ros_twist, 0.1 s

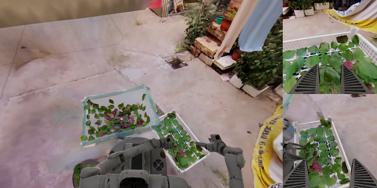R 344 -560 584, 56 14 -82, 24 -97 0, 119. L 402 -373 367, 24 -73 -64, -96 -26 -6, 60. Camera -68 -20 1695, 64 -1 -77, 0 -100 1

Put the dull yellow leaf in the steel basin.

right_twist: {linear: {x: 0.000, y: 0.000, z: 0.000}, angular: {x: 0.00, y: 0.00, z: 0.00}}
right_gripper: {position: 0.119}
left_twist: {linear: {x: -0.042, y: 0.102, z: 0.176}, angular: {x: -0.48, y: 0.15, z: 0.15}}
left_gripper: {position: 0.061}
